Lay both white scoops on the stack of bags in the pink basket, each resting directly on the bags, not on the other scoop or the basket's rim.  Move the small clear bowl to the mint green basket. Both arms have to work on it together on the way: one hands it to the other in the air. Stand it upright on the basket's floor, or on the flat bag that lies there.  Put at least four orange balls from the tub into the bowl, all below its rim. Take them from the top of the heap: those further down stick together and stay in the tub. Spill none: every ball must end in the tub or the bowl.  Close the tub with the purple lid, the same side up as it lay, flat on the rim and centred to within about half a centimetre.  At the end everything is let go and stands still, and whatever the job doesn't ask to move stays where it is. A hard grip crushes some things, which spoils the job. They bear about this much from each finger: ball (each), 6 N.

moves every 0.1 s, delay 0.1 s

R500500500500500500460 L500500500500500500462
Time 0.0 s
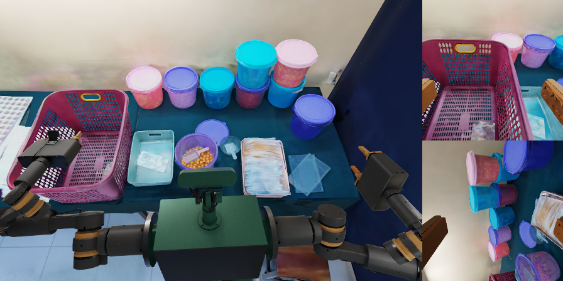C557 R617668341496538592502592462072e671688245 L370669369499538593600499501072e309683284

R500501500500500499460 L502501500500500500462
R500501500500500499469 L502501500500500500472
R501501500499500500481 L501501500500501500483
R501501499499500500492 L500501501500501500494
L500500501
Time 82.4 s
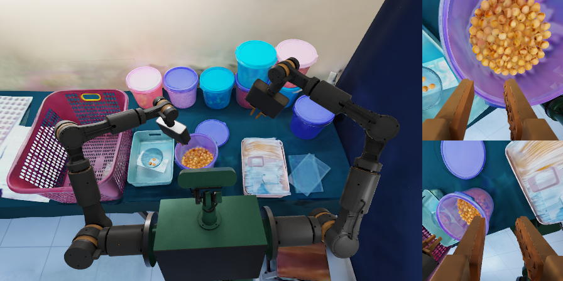C557 R542691404474596509580527446020e609624338 L463728395515599501583488445020e395639346

L530480498500483498500e512503502
L518489498500491498500
L504498499
hold
hold
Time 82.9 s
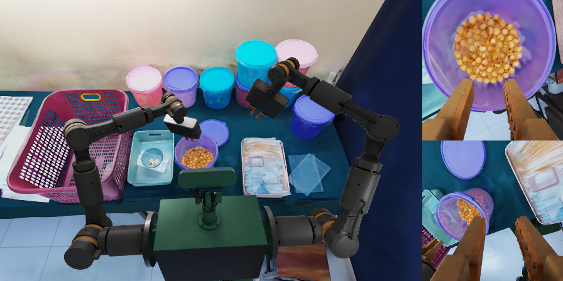C557 R542691404474596509580527446020e609624338 L473721394517598504591486461020e401639346

hold
L503510502e504504503
L509535506500499501500e513512510
L514564506e521522517
L516581500e526528520
L515585494e527531519
L511571489e523528515
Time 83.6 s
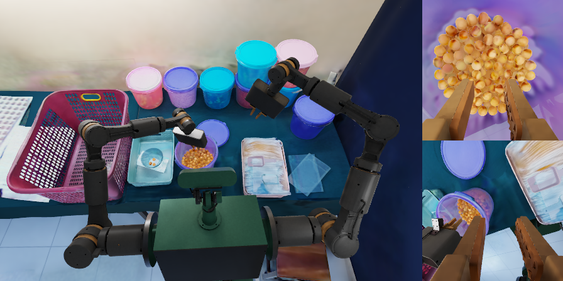C557 R542691404474596509580527446020e609624338 L480749397517598505591486461020e409647353

L506546490499501500500e514518509
L502519495e506508504
L500503498
hold
hold
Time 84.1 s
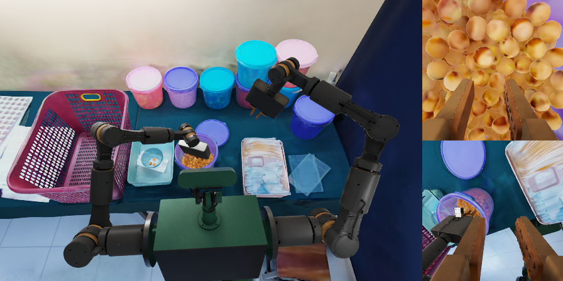C557 R542691404474596509580527446020e609624338 L482766394517598504591486461020e414655357

hold
L500501500
L500502500
L500502501
L500503501
L500503501
Le497504504
L500501500e496504504
L501502499
L501503500
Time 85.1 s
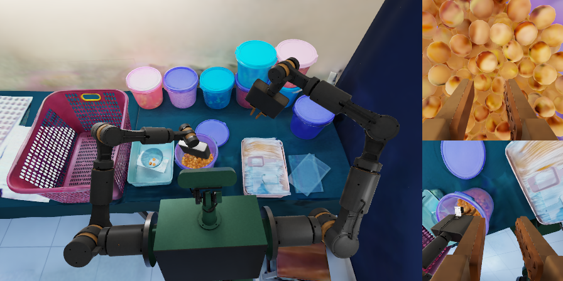C557 R542691404474596509580527446020e609624338 L482767395517598504591486461020e414656358

L501503500
L500502500
L500502500
L501503500
L501503500
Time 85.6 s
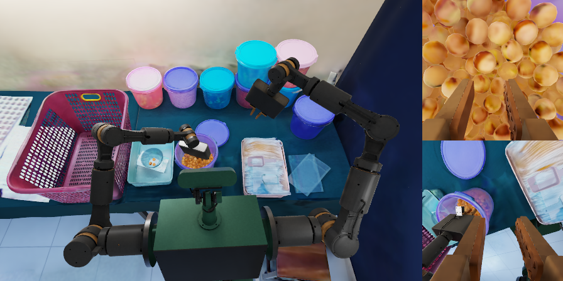C557 R542691404474596509580527446020e609624338 L482768394517598504591486461020e414657358

L500502500
L500502500
L500503500
L500503500
L501502500
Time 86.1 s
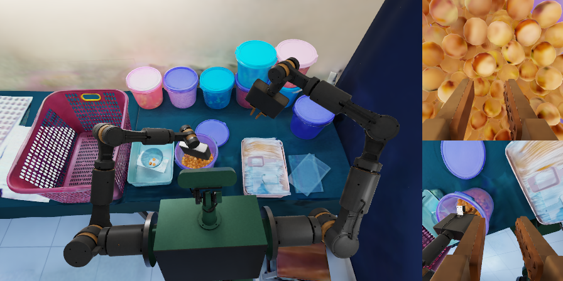C557 R542691404474596509580527446020e609624338 L482769394517598504591486461020e414657359

L501502500
hold
L500501501
L500502502
L500502502
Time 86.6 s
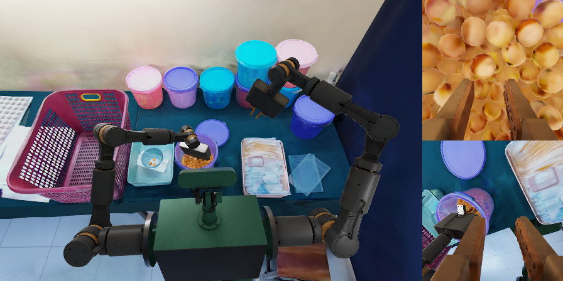C557 R542691404474596509580527446020e609624338 L483770395517598504591486461020e415658359

L501502502
L501502502
L500501501
L500501502
L501501502
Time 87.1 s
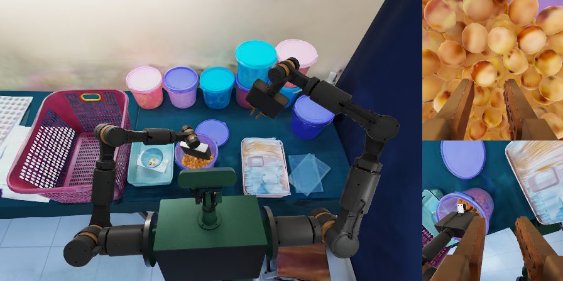C557 R542691404474596509580527446020e609624338 L483771396517598504591486461020e415659359

L501501502
L501500503
L500500500
L500500500
hold
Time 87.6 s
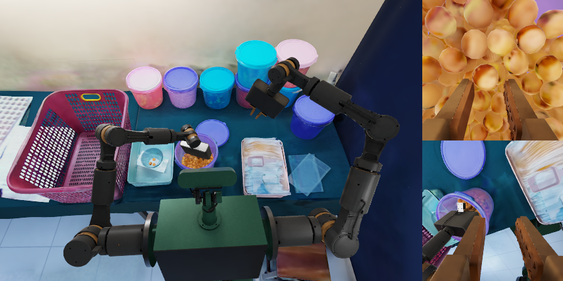C557 R542691404474596509580527446020e609624338 L483771396517598504591486461020e415660360

hold
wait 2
L500500501
L500500502
L500500502
L500500502
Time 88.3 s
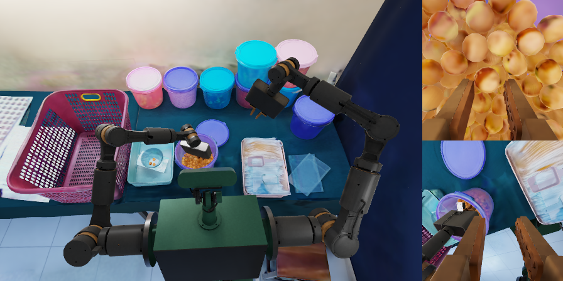C557 R542691404474596509580527446020e609624338 L483771397517598504591486461020e415660360

hold
L501500502
L501500503
L501501502
L500501502
